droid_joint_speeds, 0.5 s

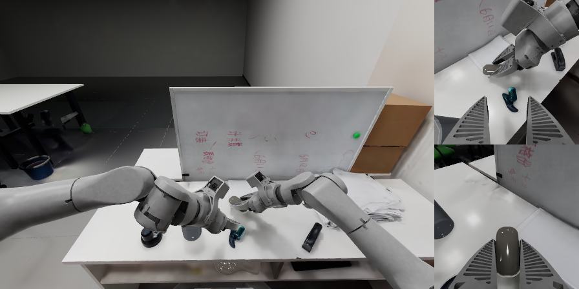R joints -65 -32 -20 -117 11 -63 29, 389 -73 69, 47 47 -74, 71 -70 0, 49. L joints 26 59 69 -143 -102 44 56, 255 -12 154, 45 -40 -80, -67 -74 0, 80. Base. Camera -116 26 686, 85 -1 -53, -1 -100 0

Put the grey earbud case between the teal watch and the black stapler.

[-0.38, -0.12, 0.31, -0.26, 0.06, 0.04, -0.01, 0.94, 0.00, 0.00, 0.00, 0.00, 0.00, 0.00, 0.00, 0.31, 0.000, 0.000, 0.000]
